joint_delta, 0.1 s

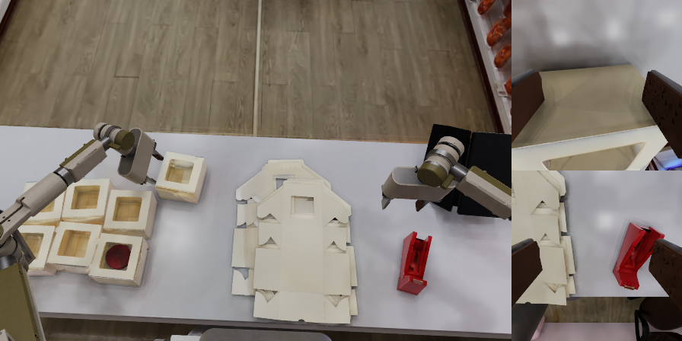R joints 2 39 -104 -89 -91 -126, 475 -365 265, 1 1 -100, 0 -100 -1, 84. L joints 17 56 -60 -94 60 -104, 644 356 68, 14 -28 -95, 98 -12 18, 78. Camera 17 19 1284, 47 1 -88, 5 -100 2

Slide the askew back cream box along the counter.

R500500500500500500501 L502496490500491498499
